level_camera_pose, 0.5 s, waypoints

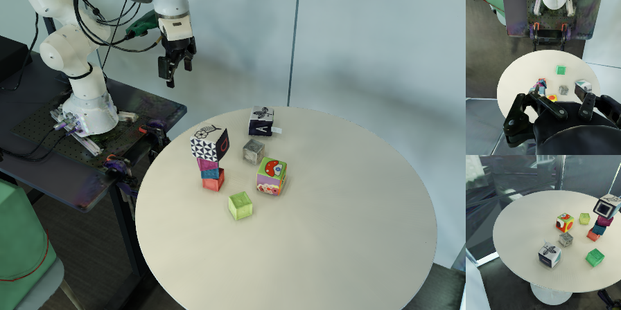R -157 770 1084, 0 100 -1, 46 1 89, 88. Camera 1115, -1 71 71, 100 1 0
R461693521500600499546501589088

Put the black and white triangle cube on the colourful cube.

R480707493500600500538501593088
